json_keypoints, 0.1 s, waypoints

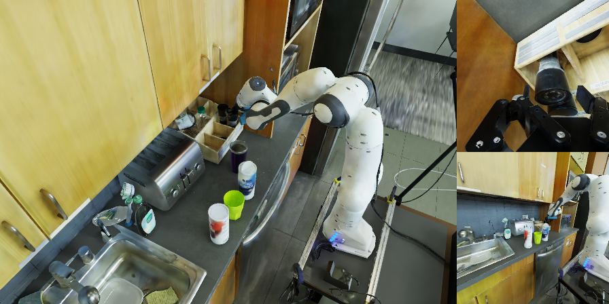R 651 -256 284, 45 -31 -83, 56 83 0, 69. Camera 80 853 1282, 34 -61 -72, -88 -48 0
{"arm": {"points": [596.5, -218.0, 383.9, 625.8, -292.4, 283.9, 675.9, -219.0, 283.5]}}

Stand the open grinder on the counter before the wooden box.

{"arm": {"points": [617.0, -229.9, 351.8, 647.6, -303.8, 252.2, 697.1, -231.1, 252.2]}}
